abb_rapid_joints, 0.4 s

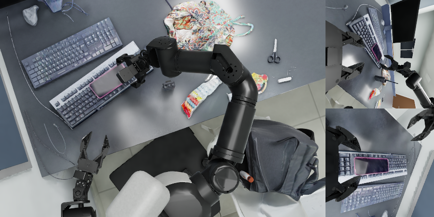R joints 85 -125 -60 -96 -43 12 31, 496 -177 68, 20 49 -85, 98 -6 19, 92. L joints 25 40 -14 -125 20 9 -20, 356 64 94, 59 -75 -28, -79 -62 0, 58. Camera 242 -190 1432, 3 -2 -100, -62 -79 0
T_ROB_R: MoveAbsJ [85.1,-125.3,-59.7,-96.2,-43.4,12.2,30.8], vmax, fine, tool0;
T_ROB_R: g_MoveTo 91.8;
T_ROB_L: MoveAbsJ [25.1,39.8,-14.0,-124.8,19.7,9.0,-19.7], vmax, fine, tool0;
T_ROB_L: g_MoveTo 58.1;

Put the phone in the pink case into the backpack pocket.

T_ROB_R: MoveAbsJ [86.4,-126.5,-60.3,-93.3,-43.4,10.4,30.4], vmax, fine, tool0;
T_ROB_R: g_MoveTo 92.4;
T_ROB_L: g_MoveTo 58.9;
